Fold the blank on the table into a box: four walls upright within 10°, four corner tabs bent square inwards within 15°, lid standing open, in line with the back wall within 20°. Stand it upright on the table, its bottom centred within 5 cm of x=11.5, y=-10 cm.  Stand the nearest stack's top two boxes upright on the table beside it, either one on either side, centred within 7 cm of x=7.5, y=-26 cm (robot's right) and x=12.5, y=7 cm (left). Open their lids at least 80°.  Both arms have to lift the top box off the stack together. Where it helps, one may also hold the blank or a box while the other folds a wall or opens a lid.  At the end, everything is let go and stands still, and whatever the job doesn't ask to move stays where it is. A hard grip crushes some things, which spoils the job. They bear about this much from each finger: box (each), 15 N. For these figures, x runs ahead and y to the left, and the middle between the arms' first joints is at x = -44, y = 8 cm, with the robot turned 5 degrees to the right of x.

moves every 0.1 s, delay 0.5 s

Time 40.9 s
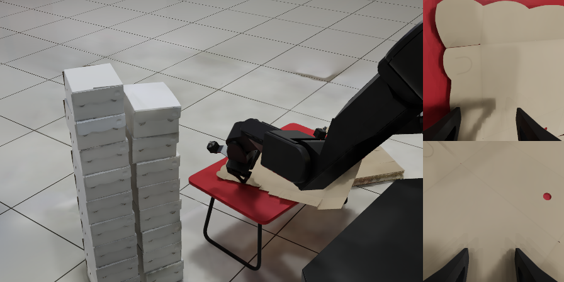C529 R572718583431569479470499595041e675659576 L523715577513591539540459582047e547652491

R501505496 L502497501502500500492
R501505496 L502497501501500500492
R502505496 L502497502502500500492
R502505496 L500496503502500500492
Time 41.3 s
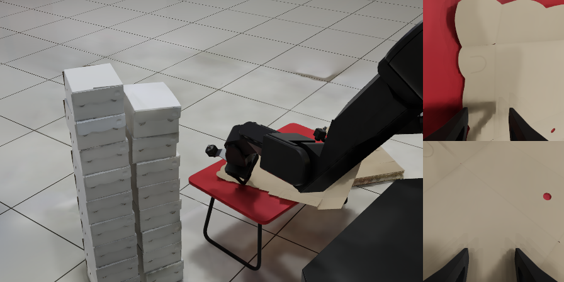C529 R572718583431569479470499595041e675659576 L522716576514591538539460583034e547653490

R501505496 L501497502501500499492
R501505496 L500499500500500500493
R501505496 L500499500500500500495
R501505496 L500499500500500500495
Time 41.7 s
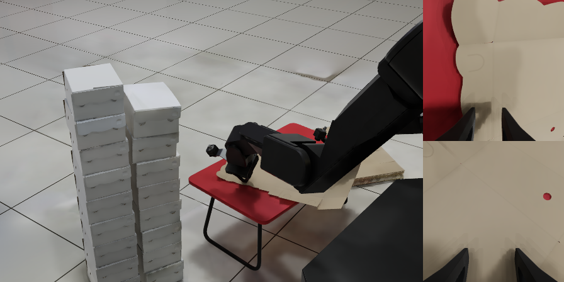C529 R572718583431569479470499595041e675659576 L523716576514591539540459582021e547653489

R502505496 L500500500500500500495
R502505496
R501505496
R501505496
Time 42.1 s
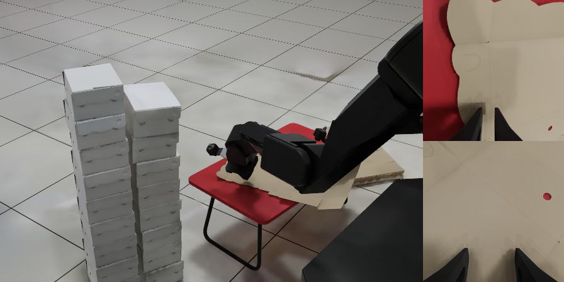C529 R572718583431569479470499595041e675659576 L523716576514591540540458582009e547653489

R501505496 L499496498506498497517
R501505496 L498492497513496493517
R501505496 L495490493516495492529
R501505496 L493489493515494493518
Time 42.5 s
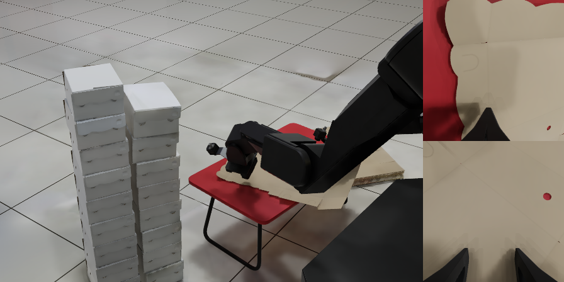C529 R572718583431569479470499595041e675659576 L523715576514591540540458582000e547653489

R502505496 L495486496516494493527
R501505496 L496485498516495493518
R501505496 L495486496515495493527
R501505496 L494488494515494493518
R502505496 L493498492511495495514
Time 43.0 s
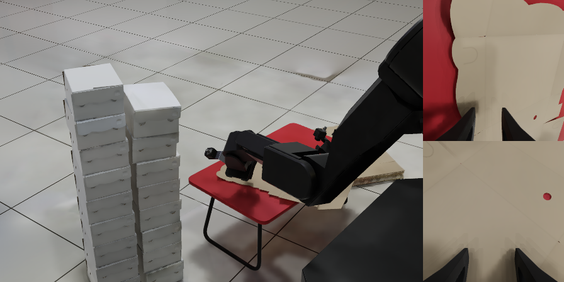C529 R572718583431569479470499595041e675659576 L523713575520581555532442575027e549657482

R502505496 L494509490505497497505
R501505496 L495513493
R501505497 L497516496
R501505496 L499511498
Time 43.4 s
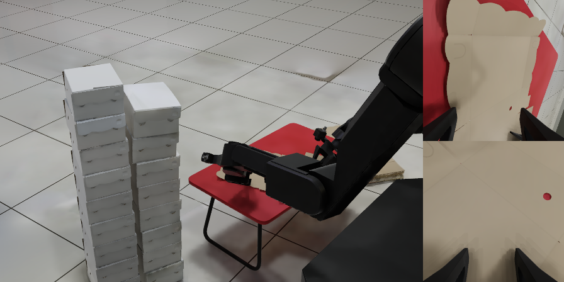C529 R572718583431569479470499595041e675659576 L523708574524564573520424561060e552661475

R502506496 L499506499
R502505496 L501501505
R501505496 L502500510
R501505496 L504501512
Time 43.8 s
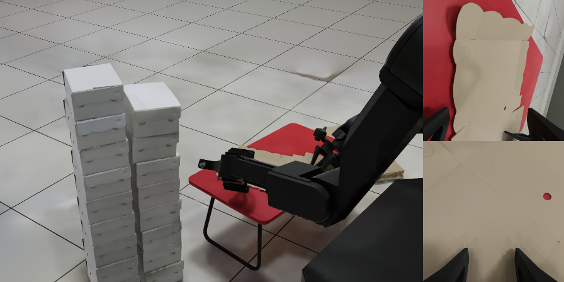C529 R572718583431569479470499595041e675659576 L521709572523558578517418555069e554662472

R501505496 L506500514
R501505496 L508500515
R501505496 L511499516
R502505496 L512499517
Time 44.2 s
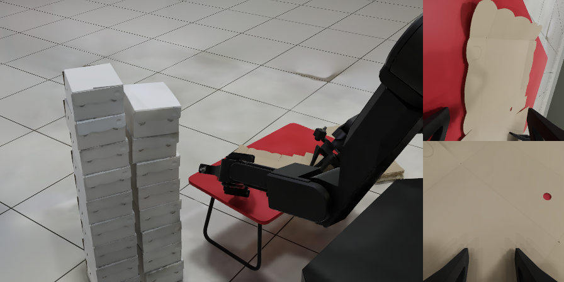C529 R572718583431569479470499595041e675659576 L521712571523558578516419556069e554662472

R502505496 L513499518
R501505496 L512500515
R501505497 L511500512e498497507
R501505497 L509500509e497497505
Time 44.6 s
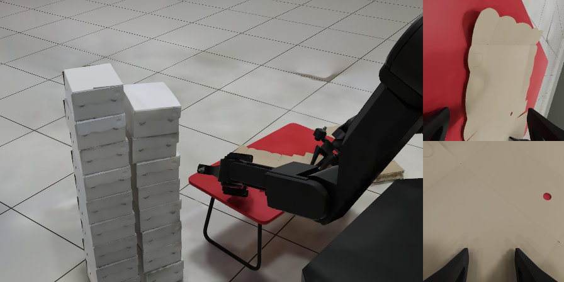C529 R572718583431569479470499595041e675659576 L520712572521559578515419557068e553662473

R502505496 L507500506
R502505496 L504500505
R501505496 L503500504
R501504497 L502499504
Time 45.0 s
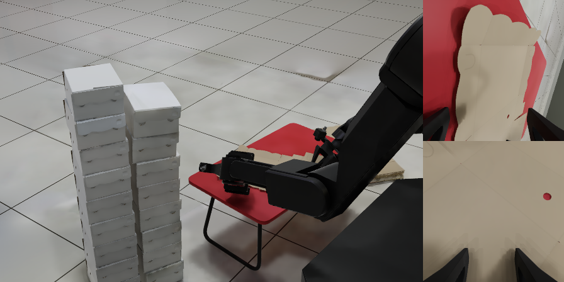C529 R572718583431569479470499595041e675659576 L521712575521558579515419556068e553661475

R501504497 L502500503
R501504497 L502500502
R500504497 L503500502
R501504497 L503500502
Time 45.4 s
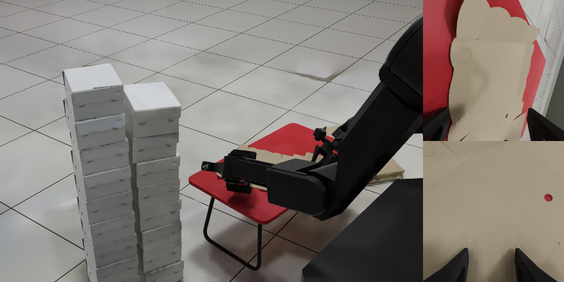C529 R572718583431569479470499595041e675659576 L523712576522558578515418556069e553661476

R501504497 L502500502
R501504497 L502500502
R501504496 L502500502
R500504496 L502500501
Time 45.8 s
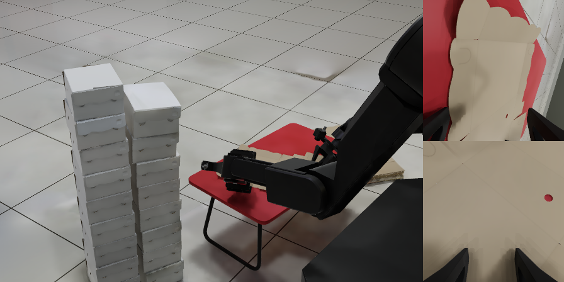C529 R572718583431569479470499595041e675659576 L523712576523558578515419556069e552660476

R501504497 L502500501
R501504497 L502500501
R501504496 L502500501
R501504497 L496497495501499500500
R501504496 L490495489501498500500
R501504497 L475492497501490501500
R501504497 L461493504500484502500
R501504497 L457493509501482501500
R501504497 L460492514501482500500
R501504496 L466495513501485499500
R501504496 L471499510501489499500
R501504496 L478505505500494499500
R501504496 L482507503499497499500
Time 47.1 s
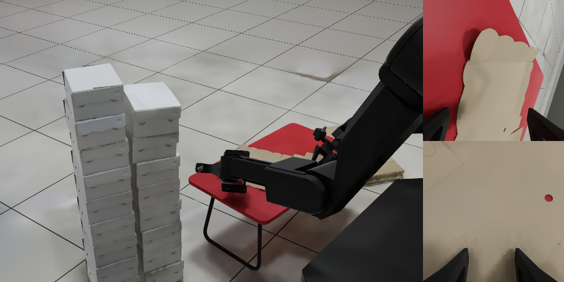C529 R572718583431569479470499595041e675659576 L517712576514559580510419558069e552660476

R501504497 L489506503
R501504496 L495503504
R501504496 L500501505
R501504497 L501501505
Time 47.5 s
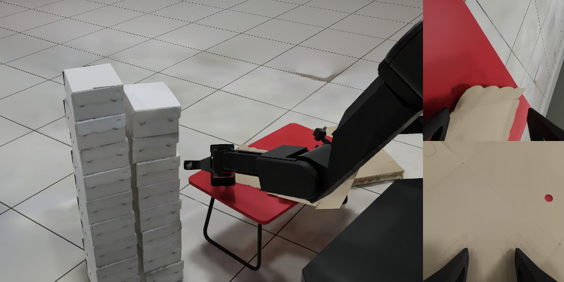C529 R572718583431569479470499595041e675659576 L505710582498558582499418558069e549656484

R501504497 L501501505
R501504496 L503501507
R501504496 L505497504500500500500
R501504496 L505493501499501501500
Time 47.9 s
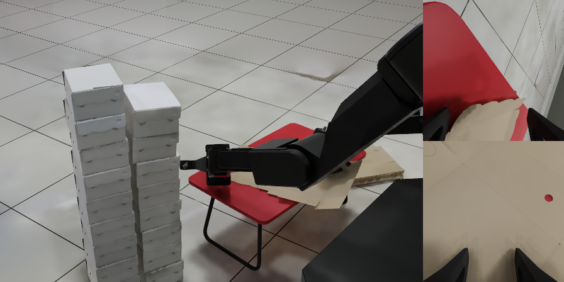C529 R572718583431569479470499595041e675659576 L502712585496559581497419559069e545652489

R501504496 L502486502499503504500e500504493
R501504496 L501487500498505506500e497502492
R501504496 L498490499495507510500
R501504495 L494493496494506511500
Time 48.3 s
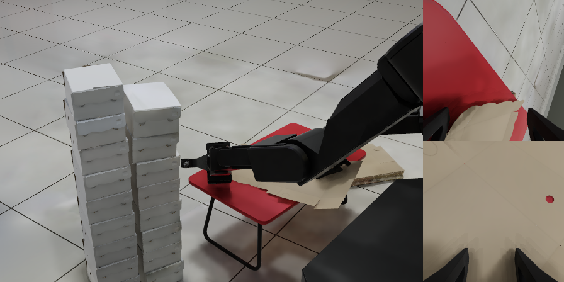C529 R572718583431569479470499595041e675659576 L503712588496559581497419559069e545651491

R501504495 L492495495497504507500
R501504495 L489495494500501504500
R501504495 L487497492
R501504495 L487497492
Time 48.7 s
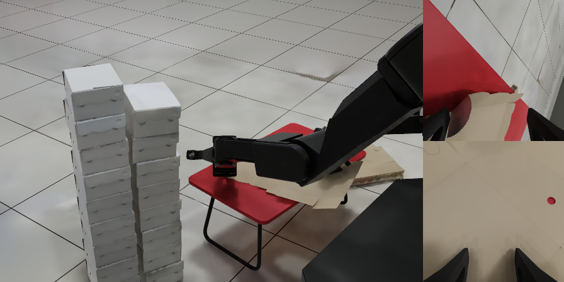C529 R572718583431569479470499595041e675659576 L507709591499561579503421562069e546651492

R501504495 L487497492
R501504495 L487497492
R502504495 L489499492
R501504495 L493501494
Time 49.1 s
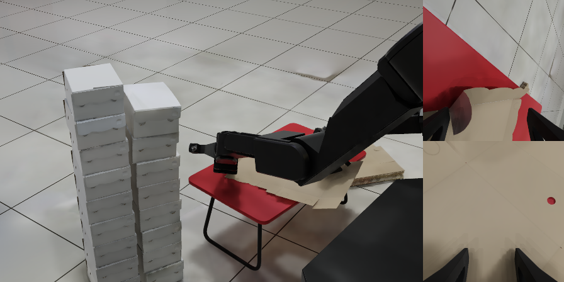C529 R572718583431569479470499595041e675659576 L509708592499565576511424564069e545651492

R502504495 L498501498
R501504495
R501504495
R501504495
R501504496
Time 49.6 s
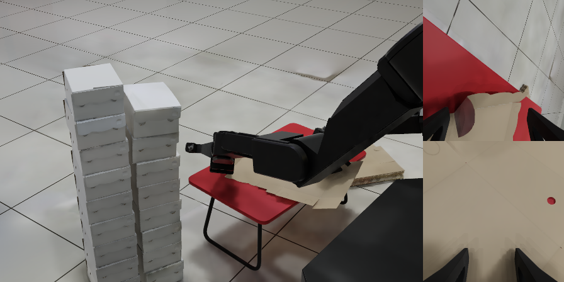C529 R572718583431569479470499595041e675659576 L506707590497565576512424564069e545651491

R501504495
R501504495 L502502500495503505496
R501504495 L504504501490506510500
R501504495 L507501505490508512492
R502504495 L507498508490508513494
R501504495 L508497510490508513492
R501504495 L508493513491509512494
R501504496 L510491516492509512492
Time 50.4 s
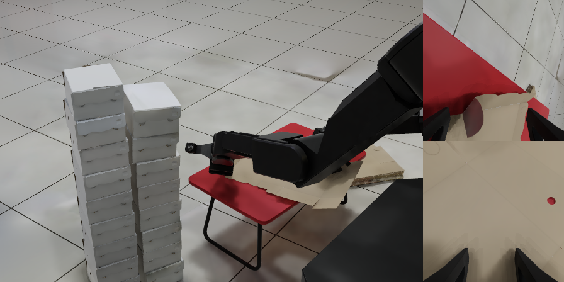C529 R572718583431569479470499595041e675659576 L506709589496569573517429568066e544651491

R501504495 L513493517491509512494
R501504495 L515497515490510512492
R501504495 L514497515490510512494
R501504495 L508501510492507509492
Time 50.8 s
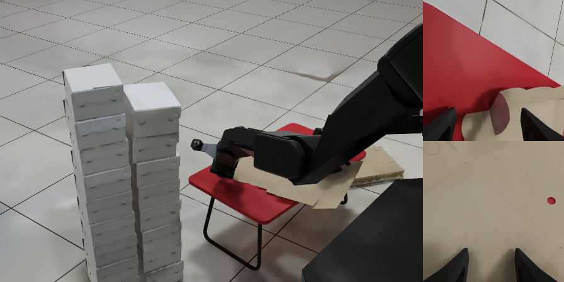C529 R572718583431569479470499595041e675659576 L507714586490580559535447577055e544649493

R501504495 L504505506494505506492
R501504495 L500504502497503503492
R501504496 L500501500499501501492
R501504495 L499499500500500500492
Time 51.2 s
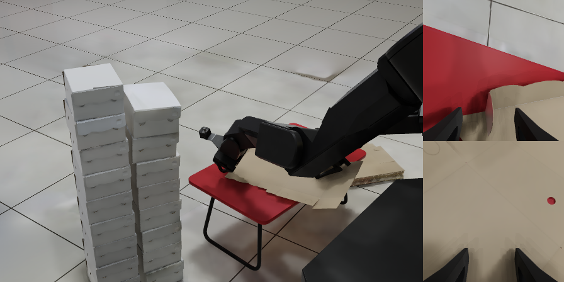C529 R572718583431569479470499595041e675659576 L509713588481585549552467579044e543646497

R502504495 L498499499500501500492e493495499
R501504495 L498483499505501507492e493507481
R501504495 L496469496509502515492
R501504495 L506456501515504515492
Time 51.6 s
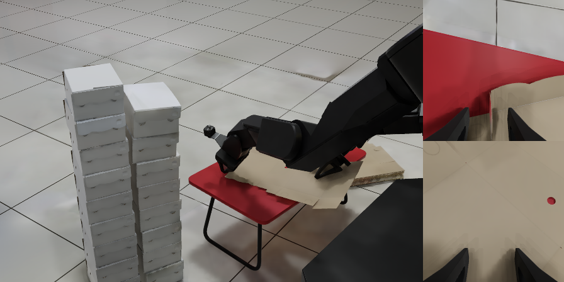C529 R572718583431569479470499595041e675659576 L509715588477587543558476578032e543644500

R501504495 L517461500514505514492
R501504496 L520460501514505514494
R502504495 L518459499514504515495
R501504495 L520461495513504515495
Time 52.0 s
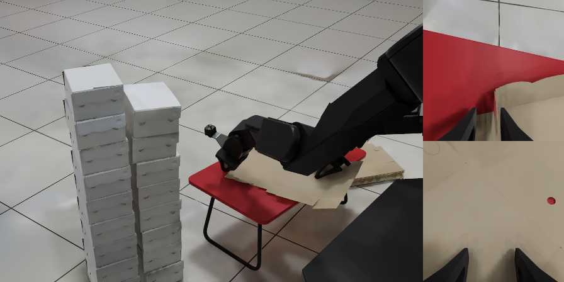C529 R572718583431569479470499595041e675659576 L507712587472585545560478577019e542645497

R501504495 L523466492512505514500
R501504495 L525469490512505514500
R501504495 L525470489511504514500
R501504495 L528474488511504514500
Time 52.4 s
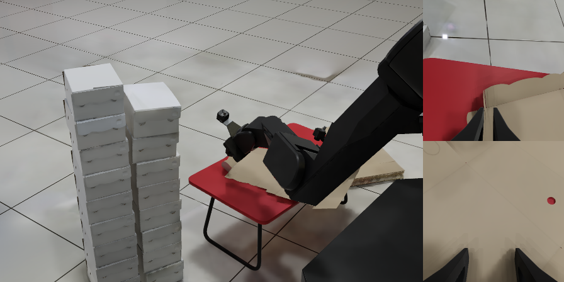C529 R572718583431569479470499595041e675659576 L510701585459571558566480572008e543653484

R502504495 L529475488511505514500
R501504495 L530480485510505514500
R501504495 L530482483510504515500e516510476
R502504495 L532486482509504514500e518510477
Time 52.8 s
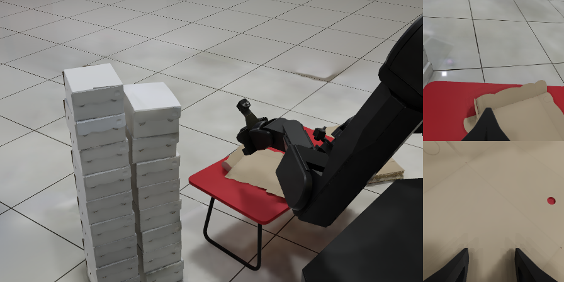C529 R572718583431569479470499595041e675659576 L518686581447547571575486565000e547658473

R501504495 L534490482509504512500
R501504495 L530492484508504513500
R501504495 L524496486506503511500
R502504495 L520498489505503509500
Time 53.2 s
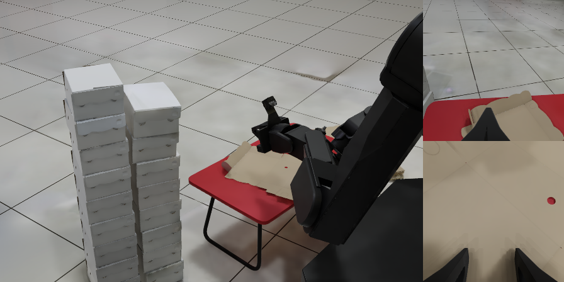C529 R572718583431569479470499595041e675659576 L528676576443522579580495559000e551662464

R501504495 L512499493503502505500
R501504495 L509500494502501504500
R502504495 L509498494502501505500
R501504495 L511502494502501504500
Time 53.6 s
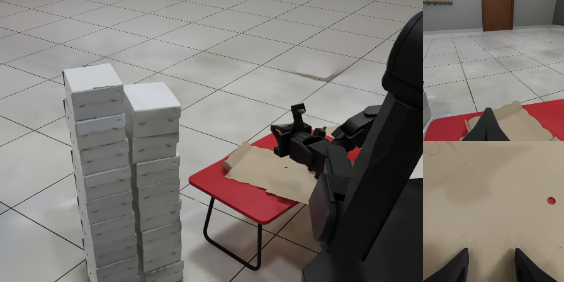C529 R572718583431569479470499595041e675659576 L540672570445501583583505555000e557665456

R501504496 L509502494502501503500
R501504495 L507503496501501503500
R502504496 L506502496501501504500
R501504495 L506503496501500503500
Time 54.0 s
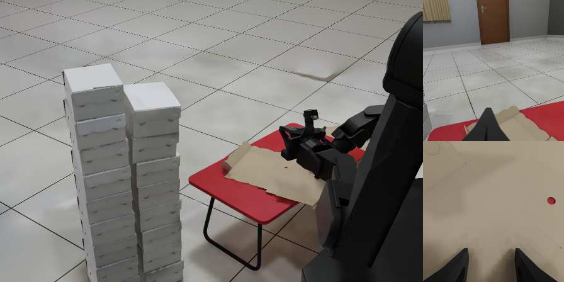C529 R572718583431569479470499595041e675659576 L545671567447492584584510554000e559666454

R501504495 L507505495500500503500
R501504495 L505506497
R501504495 L502506499
R501504495 L499505500
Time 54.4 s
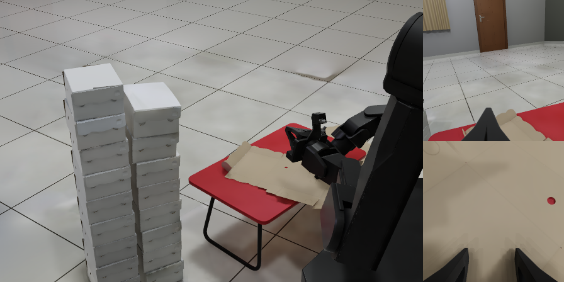C529 R572718583431569479470499595041e675659576 L548670565449486585584512553000e561667452

R502504495 L499505500
R501504496 L499503500
R501504495
R502504495
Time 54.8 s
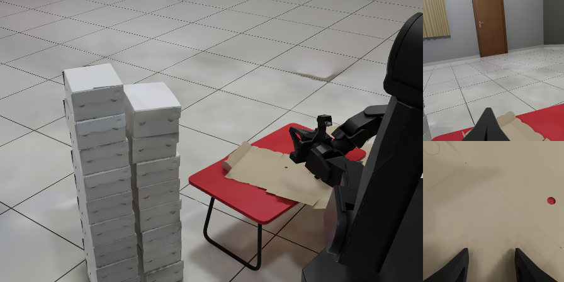C529 R572718583431569479470499595041e675659576 L551670564450483585584514552000e562667451

R502504495
R501504495
R501504495
R502504496
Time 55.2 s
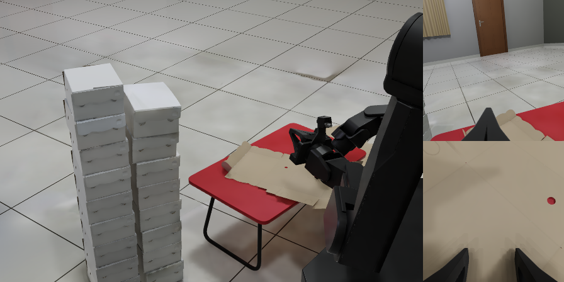C529 R572718583431569479470499595041e675659576 L551671564450483585584514552000e562667451

R501504495
R502504495
R501504495 L489506508496498493509
R501504495 L479512516492496486509
R501504495 L473508521492495485515
R501504495 L470501526494494485509
R501504495 L474501528494495484513
R501504495 L476503527494495484509
R502504495 L473504525493494484513
R501504496 L473504526493494484509
R501504496 L475503527493494484513
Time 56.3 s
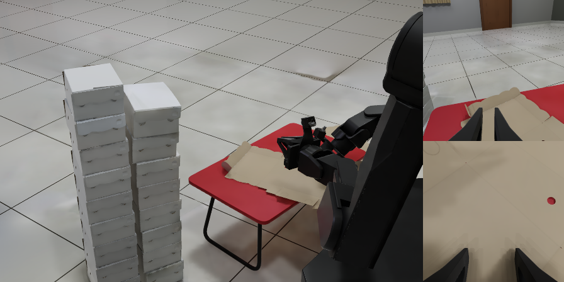C529 R572718583431569479470499595041e675659576 L543679567444506583583507555012e559666454

R502504495 L476505527493494484509e498493534
R501504495 L480509523493495484506e498493531
R501504495 L484514518492496483500
R502504495 L487516514490497484500
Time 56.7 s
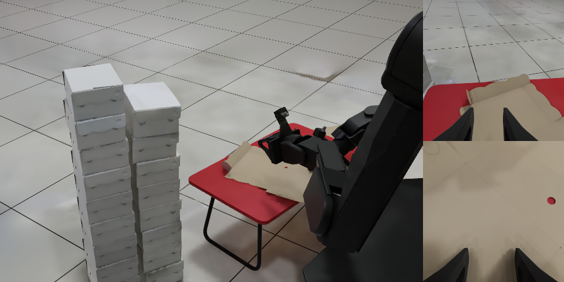C529 R572718583431569479470499595041e675659576 L532685574443530576579496561027e556664464

R501504496 L487516514490497484500
R501504495 L490515516491497484500
R502504495 L491516516491497484500
R501504495 L490518515490497483500
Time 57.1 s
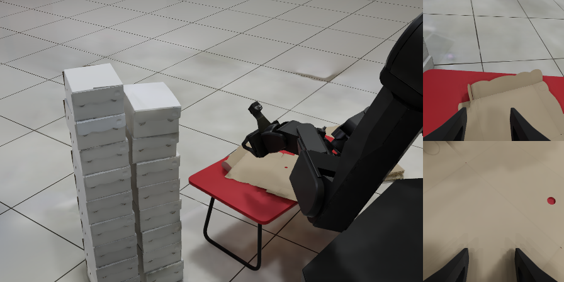C529 R572718583431569479470499595041e675659576 L523691581447553567572486568038e553661475

R502504495 L490519515490497483500
R501504495 L490517515493498489500
R501504495 L494516513496498493500
R502504495 L500516511497499494500
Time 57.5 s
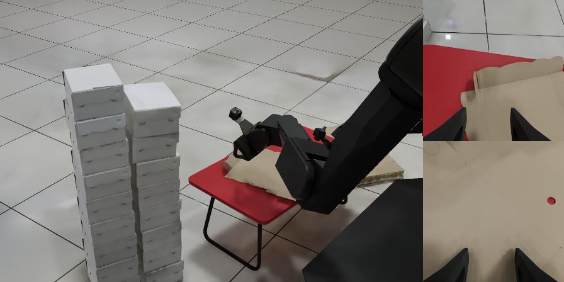C529 R572718583431569479470499595041e675659576 L518699583459573555566482573038e548656483

R501504495 L503512509498499495500
R501504496 L503505511500499497495
R501504496 L504502513502500498495
R502504495 L506502513502501498493
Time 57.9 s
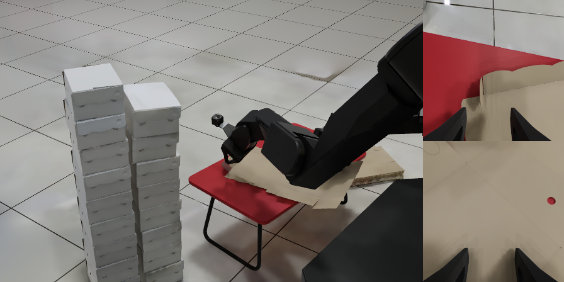C529 R572718583431569479470499595041e675659576 L512707586472585544560480577038e544649494

R502504495 L506502513
R501504495 L506501513e500489515
R501504495 L506501513e500488516
R502504496 L504499511
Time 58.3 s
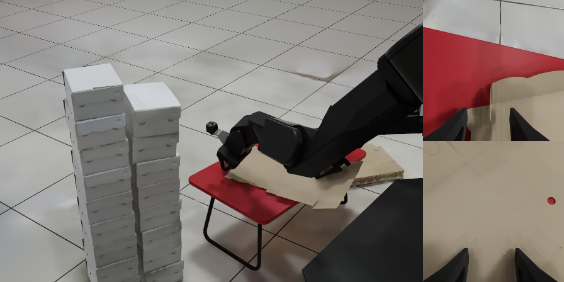C529 R572718583431569479470499595041e675659576 L509712586474588541558481579037e544646498

R501504495 L507499510500501500495
R501504495 L511497511501501499495
R502504496 L512495513501502499492
R502504496 L510493513502502499492
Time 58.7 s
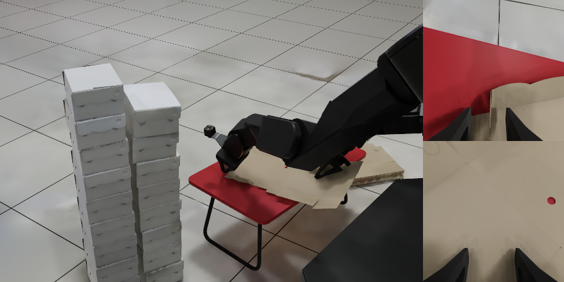C529 R572718583431569479470498595041e675659576 L509715588476588542557478579030e543643501

R502504495 L510493512502502499492
R501504495 L509495510
R501504495 L505497506
R501504495 L503497504
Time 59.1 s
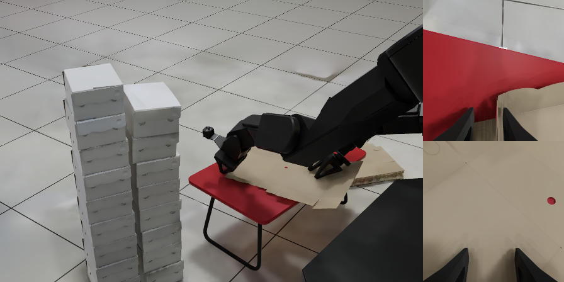C529 R572718583431569479470498595041e675659576 L507716587475588540557480580024e543641503

R501504495 L501498502
R502504496 L500498502
R502504496 L500498502500500500495
R502504495 L500498502500500500495
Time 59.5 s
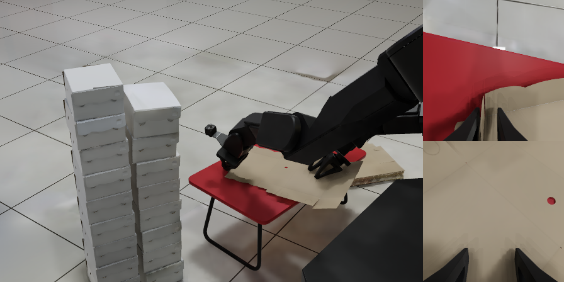C529 R572718583431569479470498595041e675659576 L509716590476588541558479579015e543641504

R502504495 L501499501500500500495
R502504495 L501500500500500500495
R502504495 L501501500500500500495
R502504495 L502501500
R502504495 L502501500
